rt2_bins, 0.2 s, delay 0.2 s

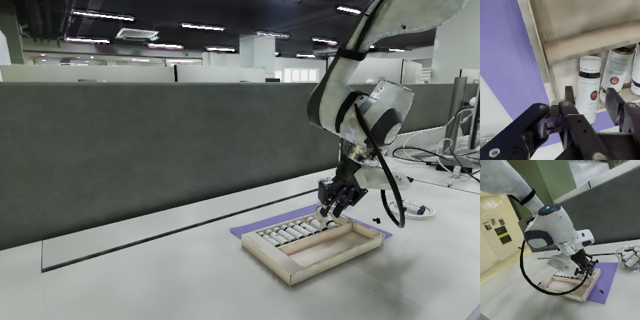R 585 -89 48, 37 9 -93, 27 94 20, 33. Camera 150 499 354, 80 -55 -22, -57 -82 -2

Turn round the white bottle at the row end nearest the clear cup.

0 129 128 126 128 128 128 155
